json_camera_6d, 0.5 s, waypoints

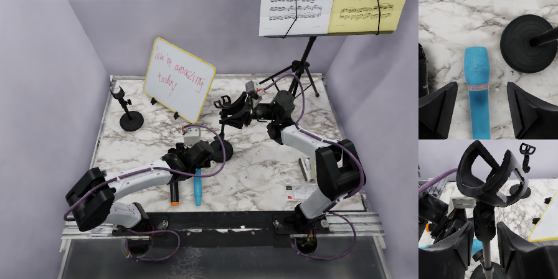R 50 -81 831, -100 -3 -7, -1 -86 51, 29. L -50 70 953, 9 -32 94, 99 -6 -12, 64. Camera 949, -1 -50 -87
{"right": {"position": [0.050, -0.081, 0.831], "rotation": [0.079, -0.512, -0.855, -0.009, -0.858, 0.513], "gripper": 0.029}, "left": {"position": [-0.050, 0.070, 0.953], "rotation": [-0.090, -0.945, -0.314, 0.991, -0.056, -0.118], "gripper": 0.064}}

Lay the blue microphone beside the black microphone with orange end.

{"right": {"position": [0.053, -0.080, 0.833], "rotation": [0.078, -0.505, -0.860, -0.011, -0.863, 0.506], "gripper": 0.060}, "left": {"position": [-0.050, 0.061, 0.934], "rotation": [0.244, -0.807, -0.538, 0.963, 0.266, 0.038], "gripper": 0.060}}
